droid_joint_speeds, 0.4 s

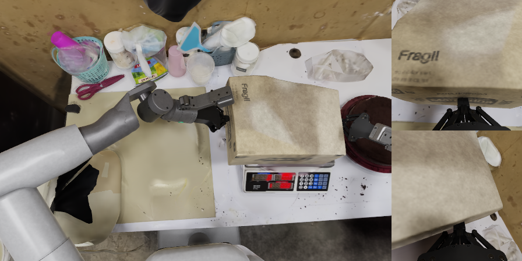R joints 102 103 -110 -85 44 -24 56, 409 -449 261, 63 61 -48, 76 -39 51, 0. L joints -109 28 113 -92 -91 23 -27, 433 -105 268, 6 -77 -63, -100 -10 2, 0. Camera 174 8 975, 31 -2 -95, -7 -100 0

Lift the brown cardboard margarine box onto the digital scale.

[0.00, -0.01, -0.01, 0.17, 0.06, -0.11, 0.09, 1.00, 0.03, -0.14, -0.03, 0.07, -0.06, 0.00, 0.05, 1.00]
